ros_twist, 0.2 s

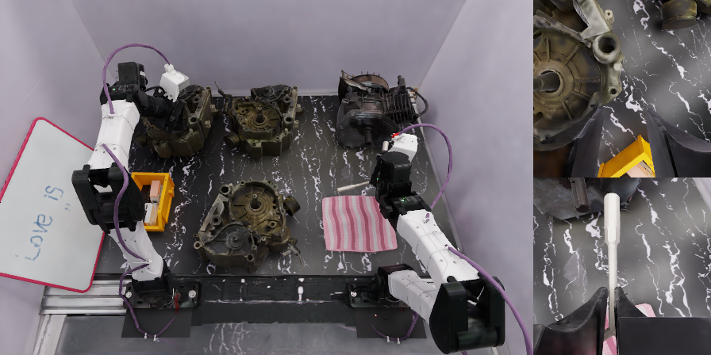R 320 -316 150, 86 -25 -44, -28 -96 0, 8. L 453 288 200, 52 -42 -74, -63 -77 0, 40. Camera -183 18 949, 51 0 -86, 0 -100 0

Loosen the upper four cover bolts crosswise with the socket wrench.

right_twist: {linear: {x: 0.059, y: 0.058, z: 0.023}, angular: {x: 0.62, y: -0.21, z: -0.25}}
right_gripper: {position: 0.000}
left_twist: {linear: {x: 0.000, y: 0.000, z: 0.000}, angular: {x: 0.00, y: 0.00, z: 0.00}}
left_gripper: {position: 0.040}
